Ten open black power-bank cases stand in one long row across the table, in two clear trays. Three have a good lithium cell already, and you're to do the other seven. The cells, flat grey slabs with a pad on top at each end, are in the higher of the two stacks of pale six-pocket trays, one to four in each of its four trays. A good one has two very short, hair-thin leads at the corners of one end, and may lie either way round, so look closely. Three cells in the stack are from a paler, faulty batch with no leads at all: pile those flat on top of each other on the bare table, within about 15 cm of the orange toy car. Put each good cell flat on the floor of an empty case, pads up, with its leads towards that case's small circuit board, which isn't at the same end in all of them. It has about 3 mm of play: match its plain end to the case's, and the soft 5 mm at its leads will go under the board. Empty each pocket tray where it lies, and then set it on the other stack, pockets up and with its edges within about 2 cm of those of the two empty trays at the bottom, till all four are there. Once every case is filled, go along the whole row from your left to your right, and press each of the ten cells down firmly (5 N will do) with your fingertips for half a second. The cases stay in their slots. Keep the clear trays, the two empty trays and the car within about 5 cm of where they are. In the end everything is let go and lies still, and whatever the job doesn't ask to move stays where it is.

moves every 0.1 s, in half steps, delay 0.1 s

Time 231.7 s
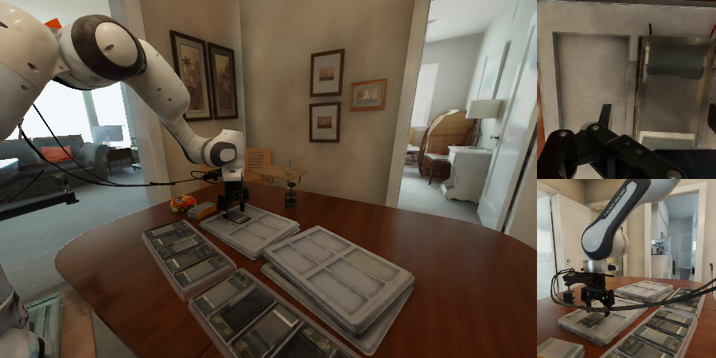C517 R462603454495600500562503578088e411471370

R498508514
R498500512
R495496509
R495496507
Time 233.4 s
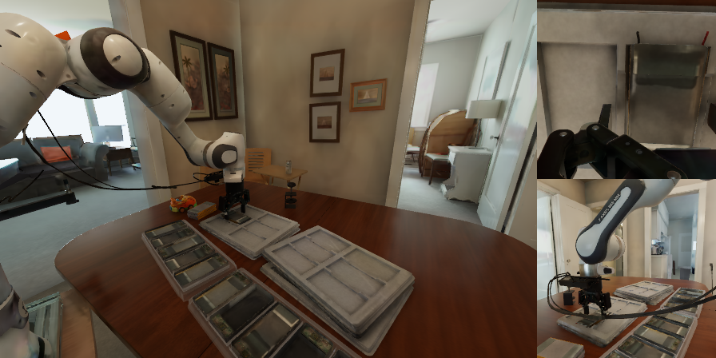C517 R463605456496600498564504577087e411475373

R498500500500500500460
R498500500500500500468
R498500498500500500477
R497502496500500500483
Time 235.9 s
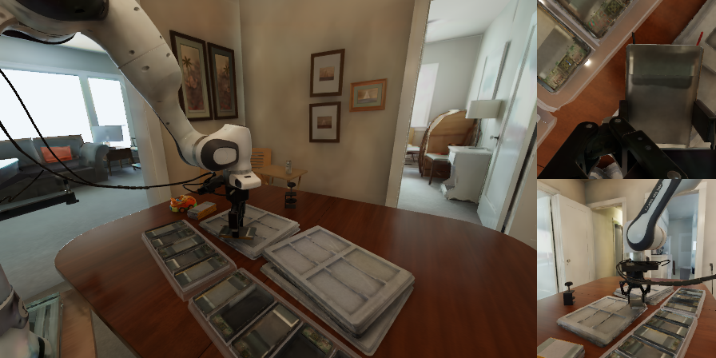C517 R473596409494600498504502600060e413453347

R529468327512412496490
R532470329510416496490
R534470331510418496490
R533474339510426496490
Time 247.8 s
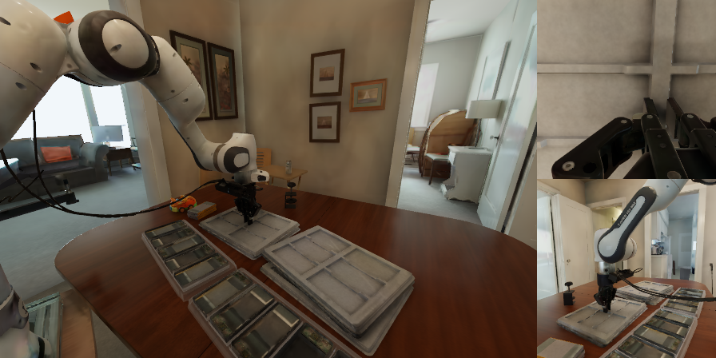C517 R477604445500600500424500565016e422471363

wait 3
R498486498
R498474498
R507446491
R514420484500502500490
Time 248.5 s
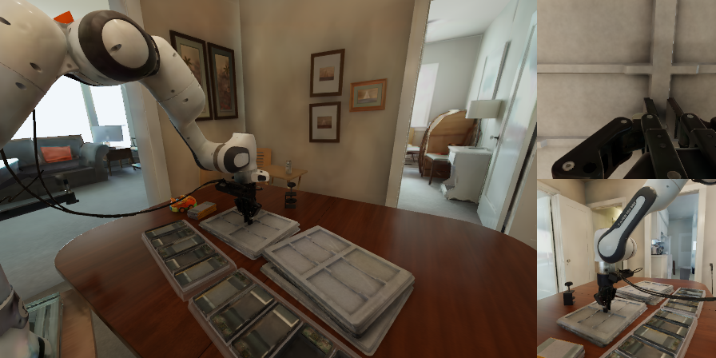C517 R478604445500600500423500564016e422471363

R544412446498506500490
R569414412496510503490
R592434380496512503490
R607454359494514503490
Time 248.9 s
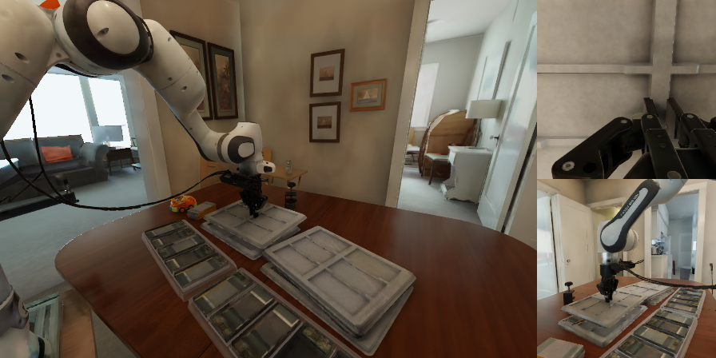C517 R486594440501600501425500566016e423467358

R608468353495516505490
R605476358495518505490
R602476364497518507490
R599476373499518506490
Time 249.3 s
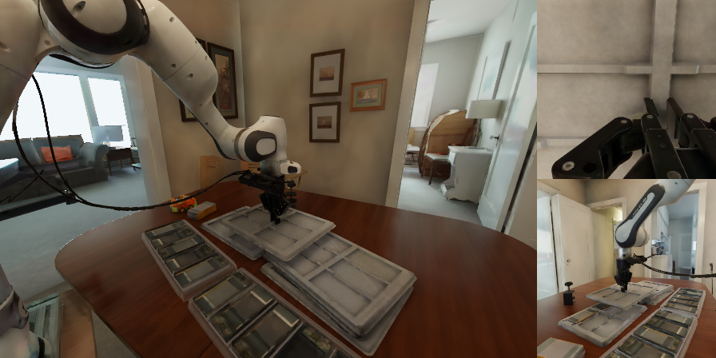C517 R506591418502600498431503572016e428464350

R602472377499518506490
R607470382499516506490
R606474390501514506490
R607482398501514506490
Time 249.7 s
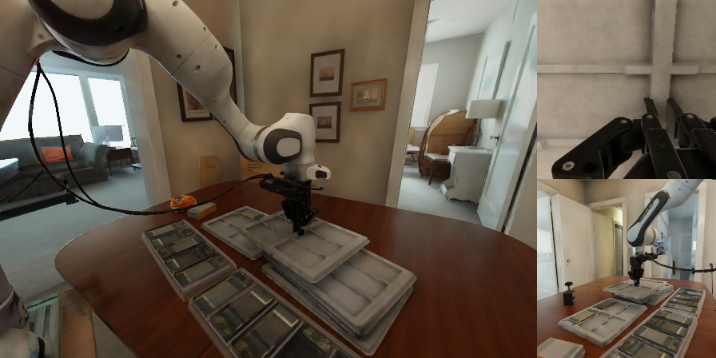C517 R524588396501600496437503577016e433464343

R596502416501510506490
R586516432501508506490
R561532462503506506490
R542542483503504506490
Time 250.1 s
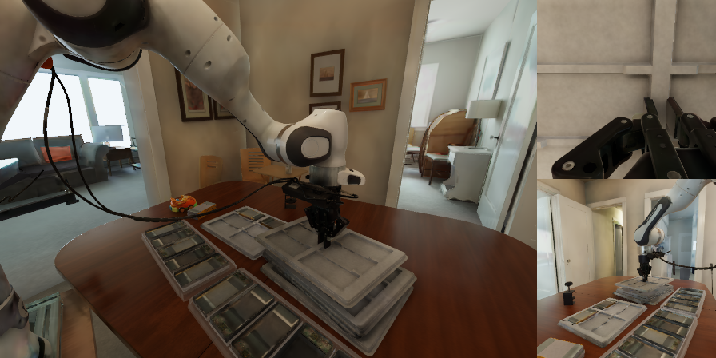C517 R538588380500600496441503580016e439467339

R523538502503502506490
R514532514
R509522519
R509516519
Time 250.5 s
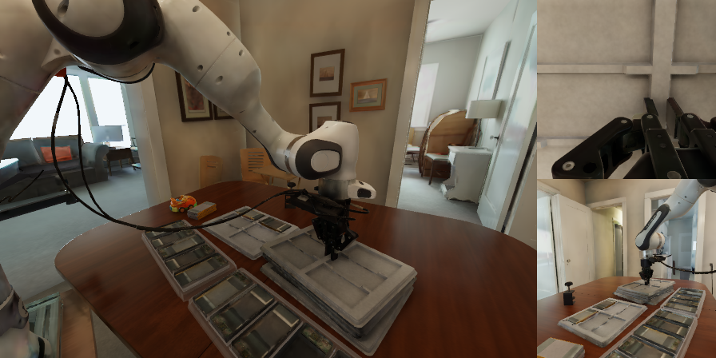C517 R541595376498600496441503581016e443472339

R509508519
R509504517
R507502517
R507502517
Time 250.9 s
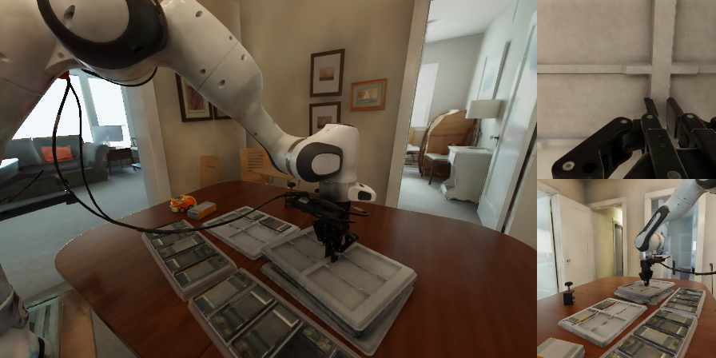C517 R541596377498600496441502581016e444473339

R506502515
R504500512
R501498506
R500496502
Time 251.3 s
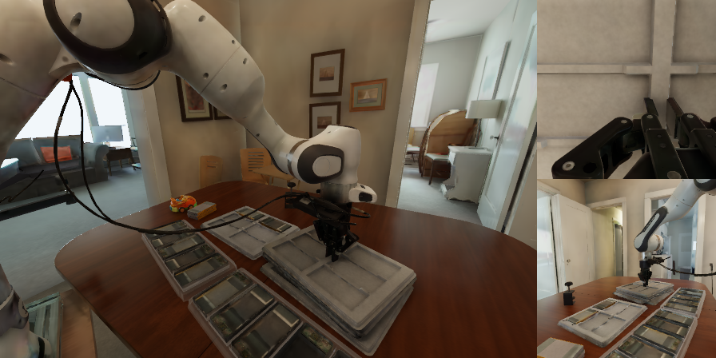C517 R542597379498600498441501581016e445474340

R498496498
R497496494
R497498494
R497498494
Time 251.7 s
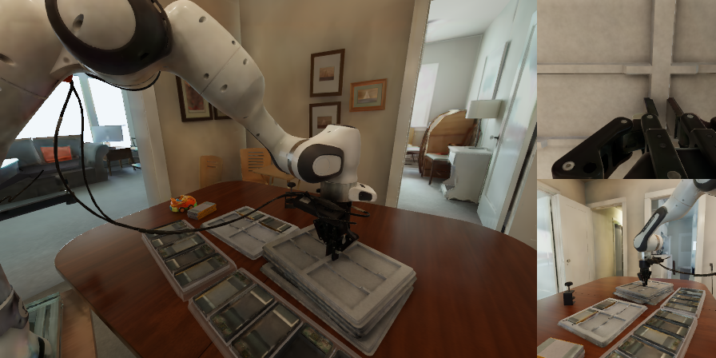C517 R542596379498600498441501581016e445475340

R495498497
R495498497
R496498499
hold
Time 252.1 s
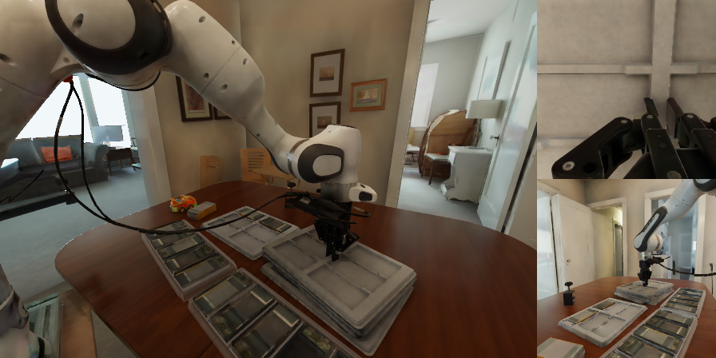C517 R542596379498600497441501581016e445475340

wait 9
R498498500500500500526
R498498498500500500526
R498500498500500500526
R498500498500500500518
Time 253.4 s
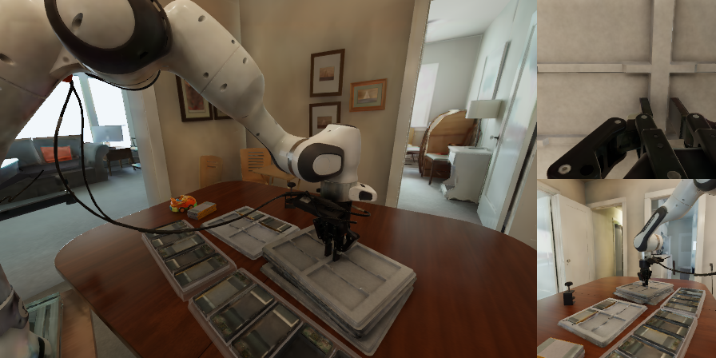C517 R542596379498600497441501581028e445474340

R498502498500500500508
R498504498
R498504498
hold
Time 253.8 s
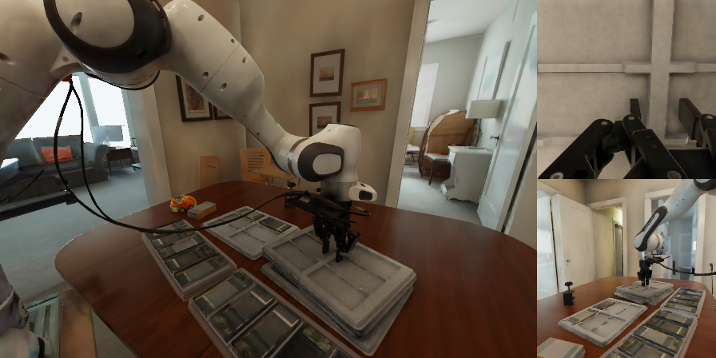C517 R542596379498600497441501581042e444474340

hold
hold
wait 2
R500486502500498500540
R500474502500496500540
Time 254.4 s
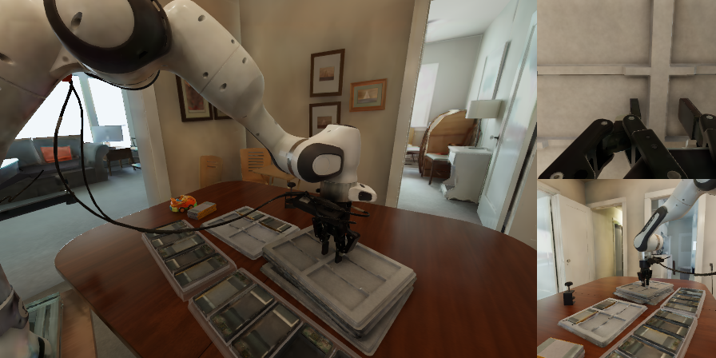C517 R542596379497600497441501581043e444474340

R484462525500486498540
R463454548498476500535
R431462588498458500526
R409474618496442499517
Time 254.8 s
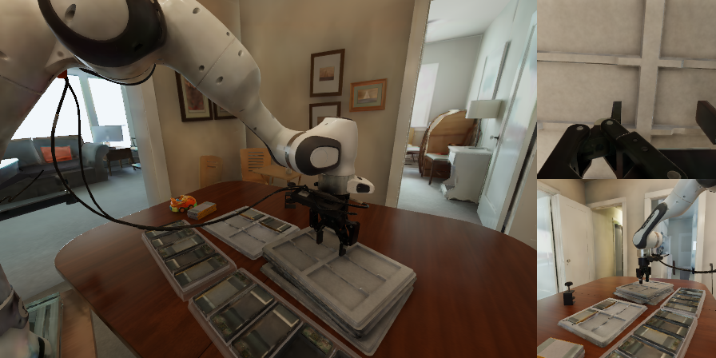C517 R540591383499600498435500576076e442472341

R393488632495426497508
R390500637495416497500
R396506636497408494500
R404508635499404492500
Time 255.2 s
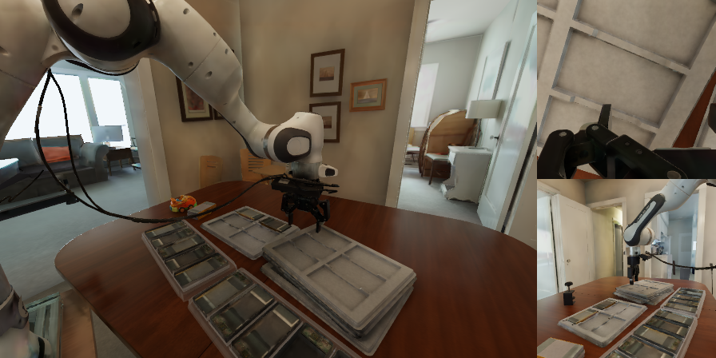C517 R523589405499600497412500547088e436468345

R408508634499400492500
R410506636501398492500
R411506640501398492500
R413508643503400491500
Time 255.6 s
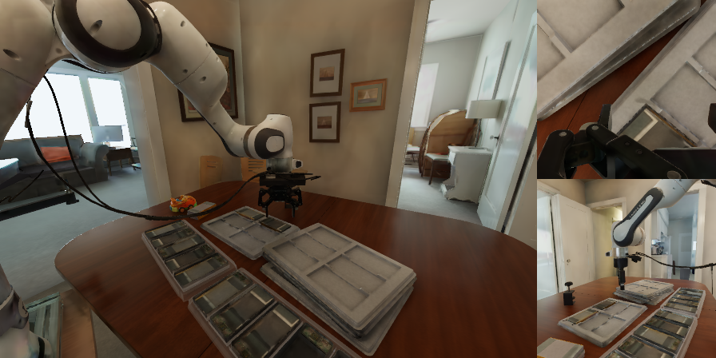C517 R506590426502600498400502497088e432468350

R416514647503404491500
R419518653503408493500
R427528655503418495500
R434538656503426495500
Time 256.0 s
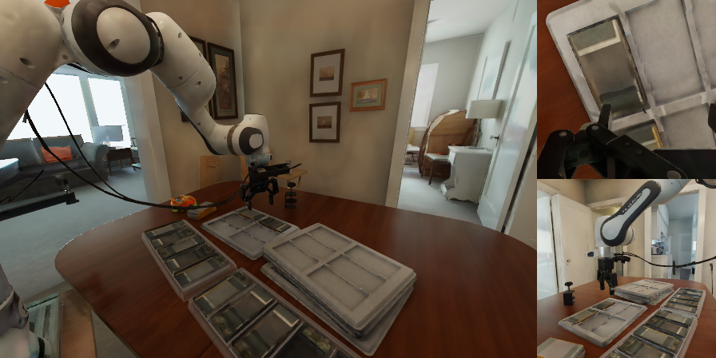C517 R488589447504600501414504449088e429470356

R449560636503448495500
R462580615502464498500
R485590583502482498500
R504594562502492498500
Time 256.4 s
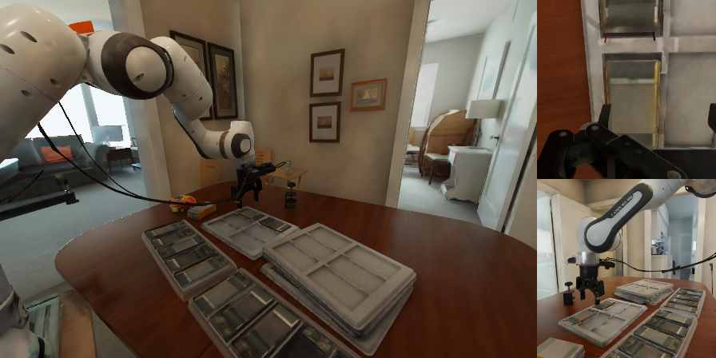C517 R475596464505600503431505428088e428477364

R519576544
R526558534
R529534528
R526518526503500495500
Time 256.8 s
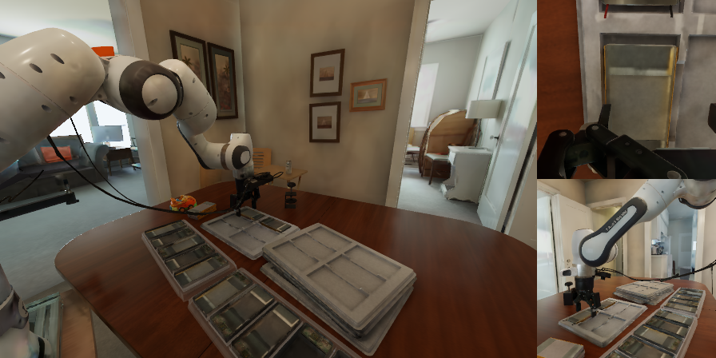C517 R473606468503600502433504426088e430485368

R524510525503500495500
R522508521
R519510519
R519510517
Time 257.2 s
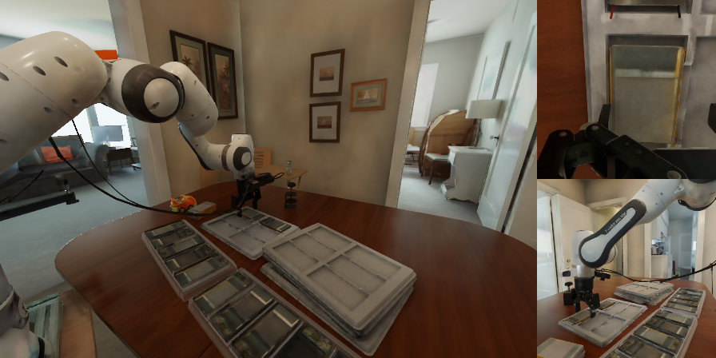C517 R474607468504600503433505426088e430486369

R517510516
R510508515
R506506509
R501502506
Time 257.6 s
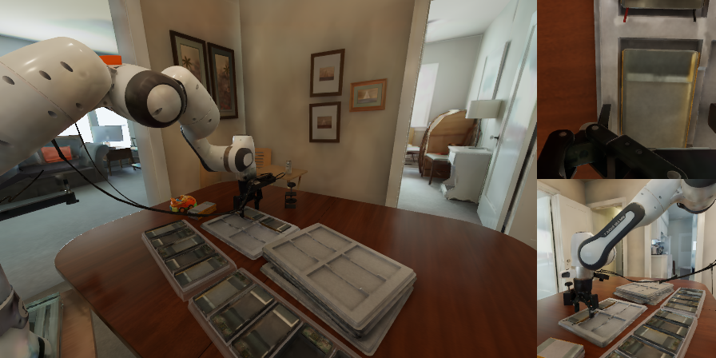C517 R476608470505600504434506425088e431489369

hold
R498496500
R498496498
R497496496
